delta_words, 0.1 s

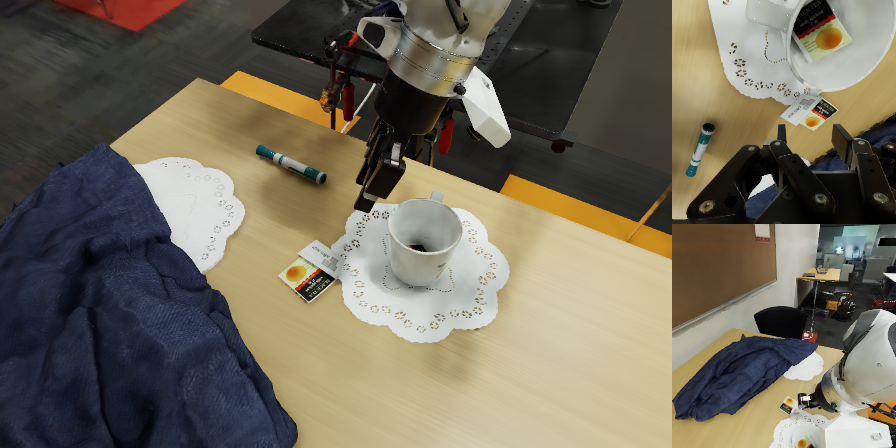R 36 500 483, -34 93 -13, -6 -16 -98, 51. Camera 619, 0 76 65, 100 0 0

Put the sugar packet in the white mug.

R left 18 down 30 near 8 cw 11 tipright 7 open 1
